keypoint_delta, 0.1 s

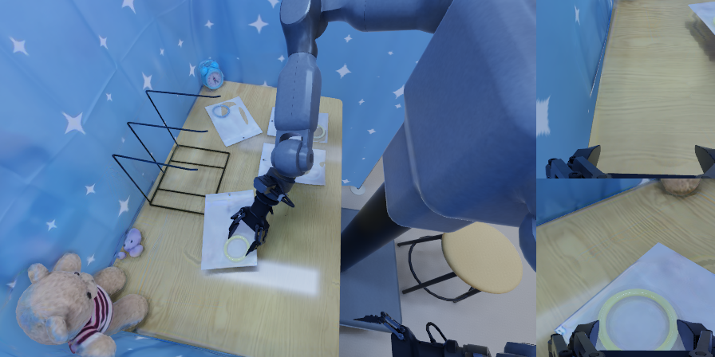R -87 711 188, -47 70 -53, -73 3 68, 73. L 198 661 -44, -75 65 12, 16 0 99, 89. Camera 764, 0 87 50, 100 0 0

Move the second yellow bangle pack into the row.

R483500518554502499530498447 L500500500501500504499500496
